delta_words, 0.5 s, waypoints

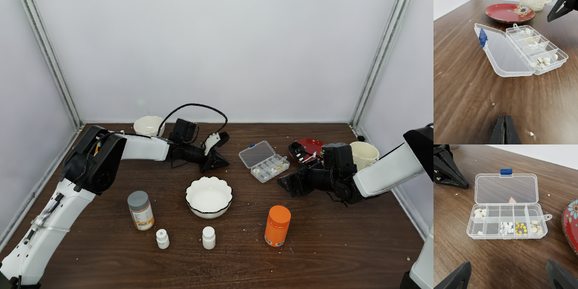R 227 606 589, -49 55 68, 81 0 59, 83. L 26 635 680, 87 46 15, 19 -5 -98, 0. Camera 648, 0 63 78, 100 0 0

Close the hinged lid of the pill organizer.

R right 0 open 1 L right 11 up 19 away 8 tipaway 3 tipright 3
